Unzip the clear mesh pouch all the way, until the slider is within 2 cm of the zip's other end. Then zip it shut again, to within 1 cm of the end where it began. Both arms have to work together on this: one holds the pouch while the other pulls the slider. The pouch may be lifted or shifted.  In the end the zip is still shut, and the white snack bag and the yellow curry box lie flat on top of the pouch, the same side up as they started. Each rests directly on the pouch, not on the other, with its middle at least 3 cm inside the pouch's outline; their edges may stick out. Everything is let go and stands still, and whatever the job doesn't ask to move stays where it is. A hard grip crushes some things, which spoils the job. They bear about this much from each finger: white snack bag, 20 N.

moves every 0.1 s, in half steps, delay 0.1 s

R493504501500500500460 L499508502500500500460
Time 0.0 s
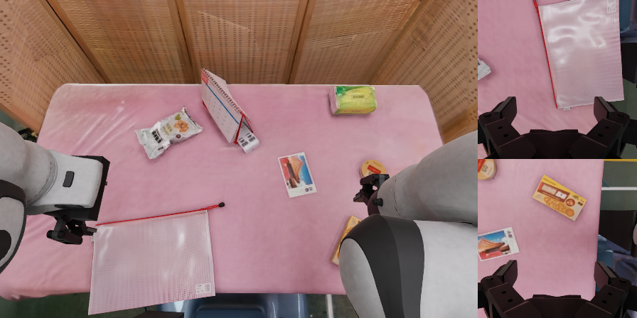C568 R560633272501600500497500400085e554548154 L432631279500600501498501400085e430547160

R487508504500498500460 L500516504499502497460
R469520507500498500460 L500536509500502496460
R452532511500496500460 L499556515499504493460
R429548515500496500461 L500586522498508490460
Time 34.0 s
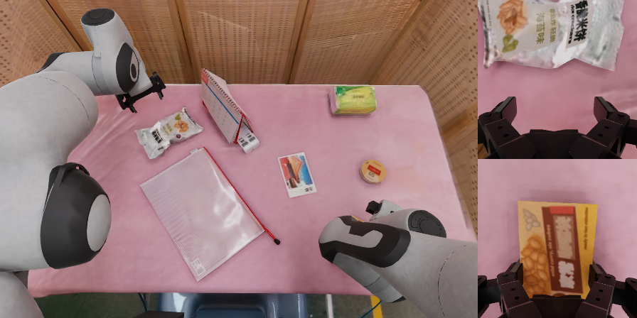C568 R584705269500600501587500451064e560546221 L426688374500600500418500443085e434579264

R497486496
R488470501
R477456501
R453442505501506503490
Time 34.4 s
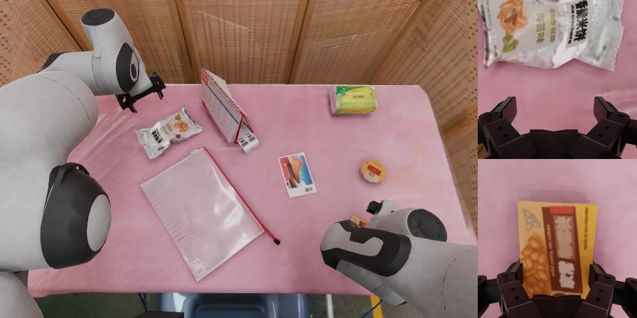C568 R585704268502600500588498452064e560545219 L426688374500600500418500443085e434579264

R433432503502508505490
R405432505502510505490
R388434507503510506490
R366446511503510504490
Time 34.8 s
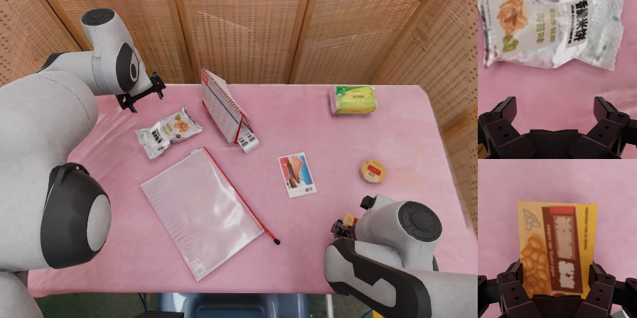C568 R575695270501600499586499449064e562541207 L426688374500600500418500443085e434579264

R351458513501510503490
R342474513500510500490 L500504500
R340484514500510500490 L501508498
R341492515497512501490 L501518498
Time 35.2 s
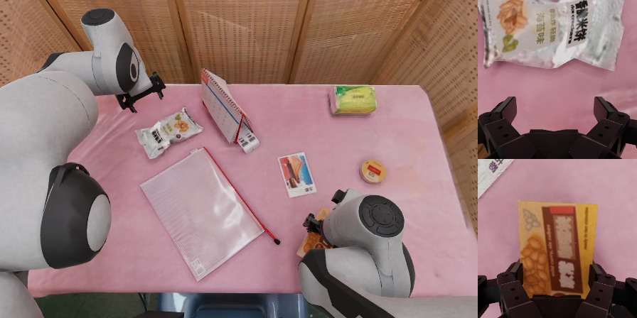C568 R552691272500600501585500447064e560540200 L426688374500600500418500443085e434579264

R341496519497514501490 L501528498
R342498526497514501490 L499542497500502500500
R340502530496514498490 L499554497
R340510530496512498490 L501560498
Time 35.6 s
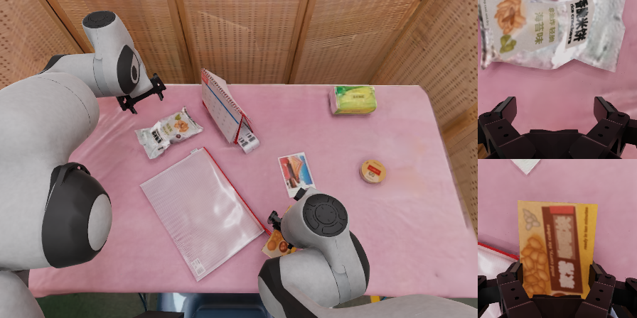C568 R532689273499600502582502444065e555540201 L425690374500600500418500443085e435580264

R339516529495512497490 L503562499
R346526528495512497490 L504560502
R353534527494512499490 L505558503
R373546527494512499490 L505552503
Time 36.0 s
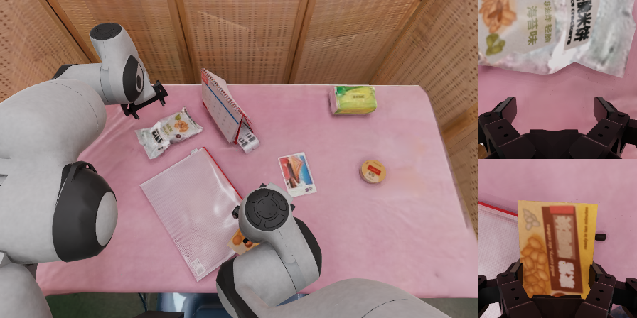C568 R509689275499600503580502441065e547542207 L425697373499600500418499443085e435583266

R390554524494512499490 L504548505
R416560519494510499490 L504538505
R433564517494508499490 L503532506
R452562514496506500490 L505522507
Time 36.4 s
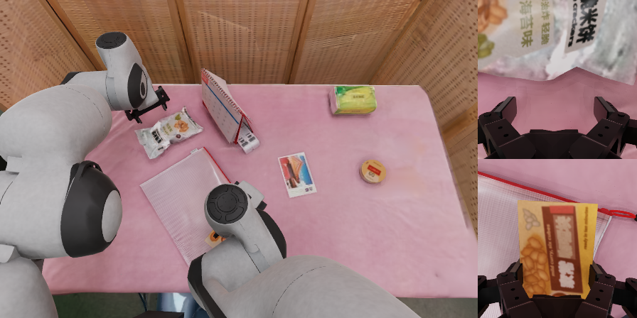C568 R495695277500600501578501438065e538546215 L425703372499600499417498444085e435585267

R466560514497506501490 L504516509
R474552511 L504512509
R476546508 L504512509
R477538506 L504512509
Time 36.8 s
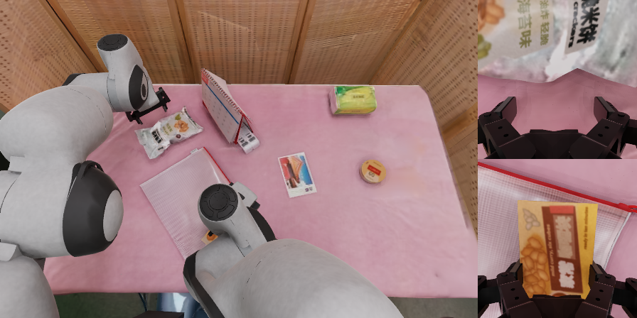C568 R493700278501600501578499438065e533549220 L425704372498600499417498444085e435586268

R477532506 L504512509
R477526506 L503510508
R477520506 L501508507
R477516506 L499506506
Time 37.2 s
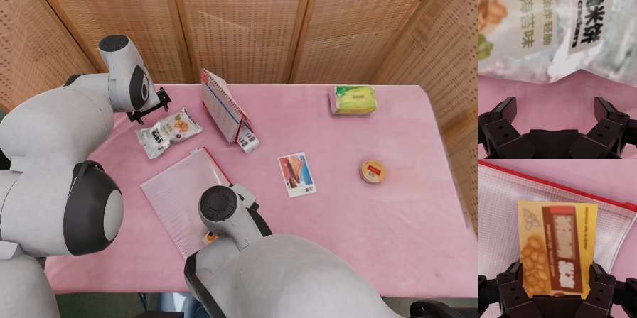C568 R493704278501600500578499438065e531550222 L426705373499600500417499444085e435587268

R479514505 L498502504
R479514505
R482514504
R489510503 L504498497
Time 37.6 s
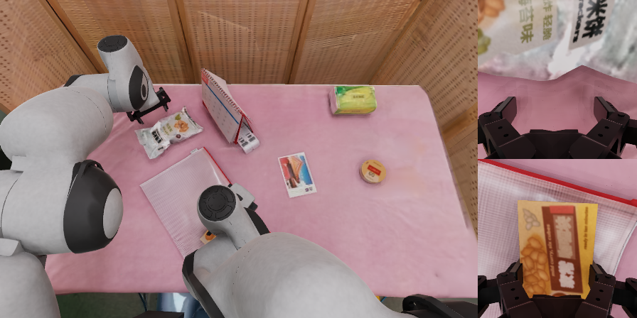C568 R492704279500600500577500437065e531551223 L425705374500600500417500444085e434588268

R493510501 L504498497
R498510499 L502498496
R499510497
R499510497
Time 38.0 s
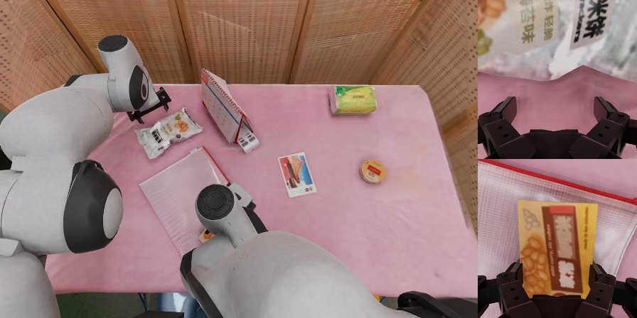C568 R490704279500600501577501436065e530551223 L426705374500600500417500444085e434588268

R499510497
R499510497
R501510498
R501510498
R501510498
R501510498
R502510496
R502510496 L501498494
R502510496 L502498492
R502510496 L506498485
R504510497 L509498478500496500500
R505510496 L515496467500488500500
R505510496 L517494459500482500500
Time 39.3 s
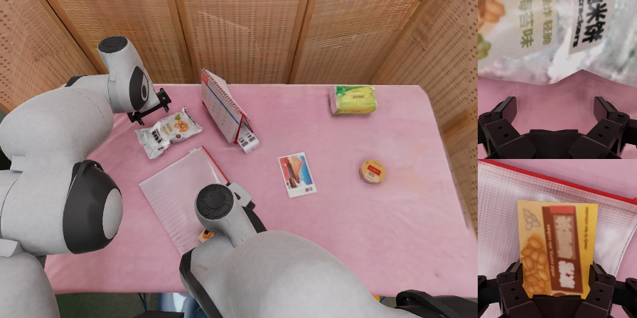C568 R490704279500600501577501436065e530551224 L426706373501600499417500444085e434587268

R505510496 L519494447501470503500
R505510496 L518492439501460503500
R505510496 L524492431501456503500
R505510496 L532490426501456503500
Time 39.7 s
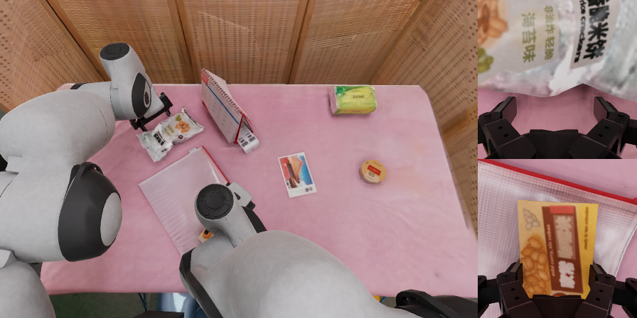C568 R490704279500600501577501436065e530551224 L429706366501600499427500432085e437582265

R505510496 L541490425501466503500
R505510496 L550488425501476503500
R505510496 L559488429502492501500
R505510496 L565488430502504501500
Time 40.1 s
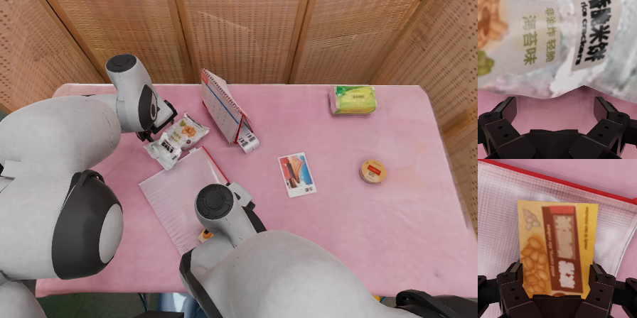C568 R490704279500600501577501436065e530551224 L434706358501600500435500424085e440576262

R505510496 L574494426499518502500
R505510496 L578492432502528501500
R505510496 L573490437502538501500
R505510496 L566490438501544503500
